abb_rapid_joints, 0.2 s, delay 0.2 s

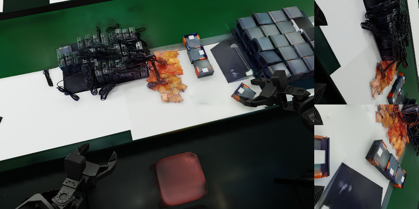R joints -48 -76 63 -83 -63 13 32, 549 -421 47, 63 48 -62, 60 -80 -1, 94. L joints -79 92 -97 -140 84 18 21, 426 205 122, 71 -43 -56, -51 -86 0, 94. Camera 235 50 885, 37 -9 -92, -24 -97 0
T_ROB_R: MoveAbsJ [-47.8,-76.5,63.3,-82.6,-62.7,12.8,32.0], vmax, fine, tool0;
T_ROB_R: g_MoveTo 94.4;
T_ROB_L: MoveAbsJ [-79.4,92.1,-96.9,-140.4,83.7,18.3,20.6], vmax, fine, tool0;
T_ROB_L: g_MoveTo 94.2;

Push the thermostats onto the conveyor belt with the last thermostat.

T_ROB_R: MoveAbsJ [-46.9,-74.3,64.1,-79.6,-61.6,10.6,32.3], vmax, fine, tool0;
T_ROB_R: g_MoveTo 94.1;
T_ROB_L: g_MoveTo 94.0;
